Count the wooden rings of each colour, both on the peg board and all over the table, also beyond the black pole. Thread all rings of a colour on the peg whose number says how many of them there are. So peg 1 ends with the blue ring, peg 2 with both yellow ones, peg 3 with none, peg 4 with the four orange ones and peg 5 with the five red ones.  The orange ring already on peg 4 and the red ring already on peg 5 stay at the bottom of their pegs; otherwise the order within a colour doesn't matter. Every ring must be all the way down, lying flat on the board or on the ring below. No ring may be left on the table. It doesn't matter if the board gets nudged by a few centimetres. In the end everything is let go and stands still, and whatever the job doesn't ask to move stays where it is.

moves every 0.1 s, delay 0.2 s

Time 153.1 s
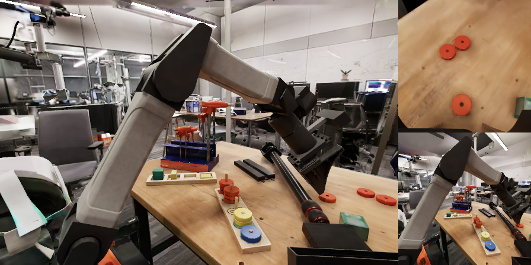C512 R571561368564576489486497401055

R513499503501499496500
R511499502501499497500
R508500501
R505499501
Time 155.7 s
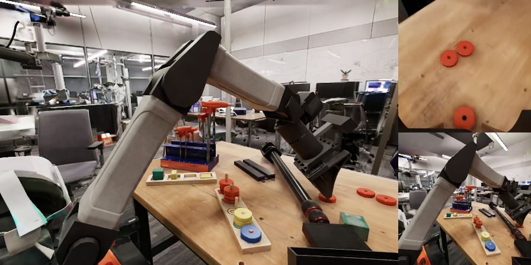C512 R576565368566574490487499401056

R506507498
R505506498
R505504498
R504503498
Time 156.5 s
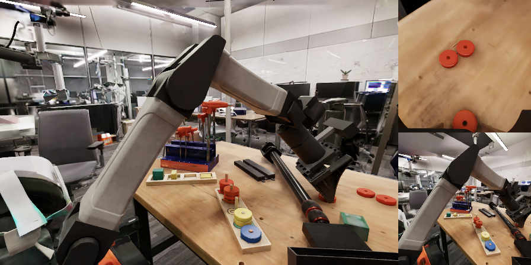C512 R578567368567574490487499401056

R503503497
R501503498
R500503500
R499502501
R498501500
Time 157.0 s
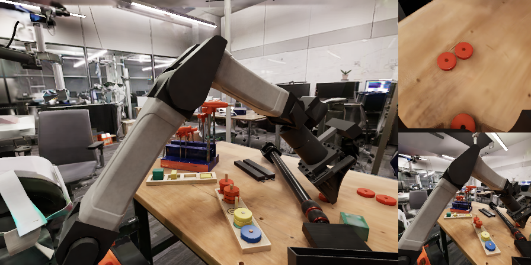C512 R579567368567573490486499401055

R498501501
R498501500
R498501500
R498501500
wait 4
R499501500500500500460
R499501500500500500460
R500500500500500500460
R500499500500500500468
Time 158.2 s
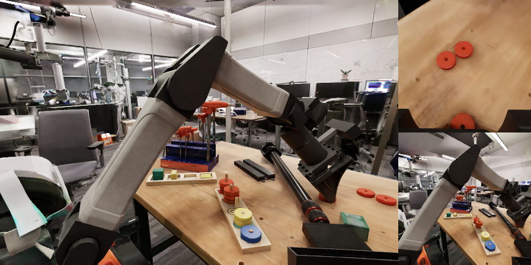C512 R579567368567574490486499401037

R500499500500500500468
R500499500500500500468
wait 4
R500488500
R500476500
R500464500
R500452500
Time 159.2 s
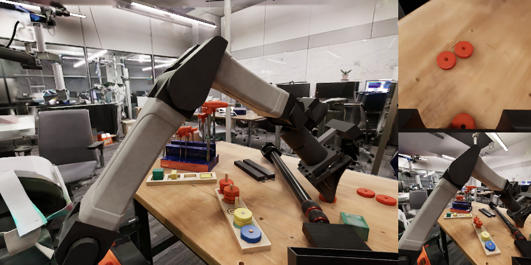C512 R578567368567574490486499401032

R492449499500497499490
R481451497499494500490
R465460493498489501490
R455462492498485500490
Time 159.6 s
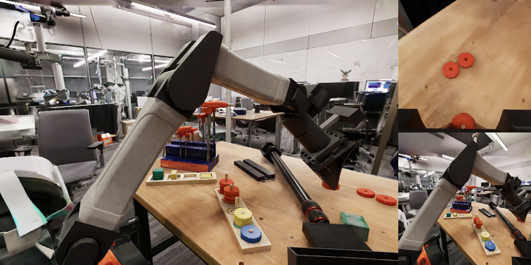C512 R580559368568573491487499401032

R450468493498483500490
R453472499499481498490
R457475503500480496490
R459478504500479496490
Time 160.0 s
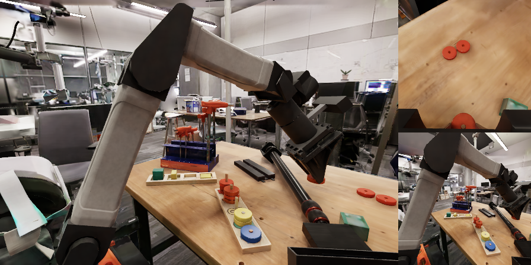C512 R566552364565576496500496400032

R461478504501479495490
R462477504501479494490
R462479504501480494490
R460480504501479494490
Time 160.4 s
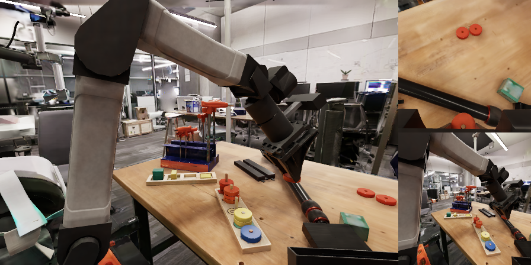C512 R551551362563577507519494402032

R459482504501479494490
R460484503501479494490
R460486503501479494490
R459488503501479495490
